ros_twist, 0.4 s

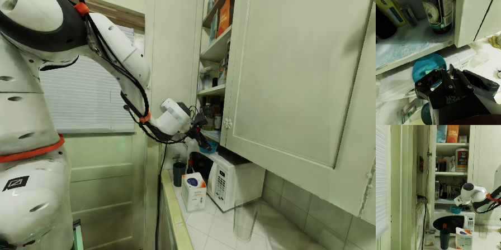R 606 -55 312, 64 -39 -66, -68 -69 -25, 19. Camera 54 -409 515, 71 69 -13, 70 -71 7

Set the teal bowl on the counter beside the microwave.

twist: {linear: {x: 0.000, y: 0.001, z: 0.001}, angular: {x: 0.00, y: 0.00, z: 0.00}}
gripper: {position: 0.019}
